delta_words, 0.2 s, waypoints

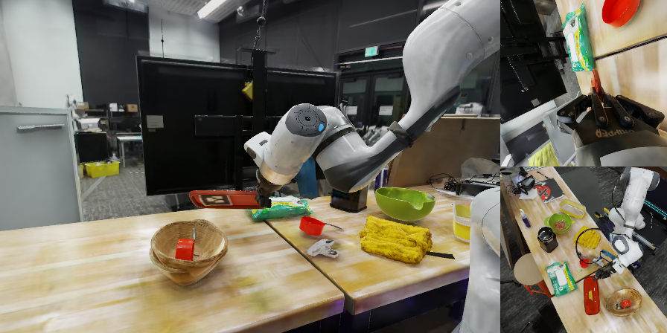R 28 216 697, -20 63 75, -5 76 -65, 12. Camera 352, 0 19 98, 100 -1 0

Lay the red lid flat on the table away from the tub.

R right 4 down 3 near 7 tipnear 1 tipleft 2 close 12
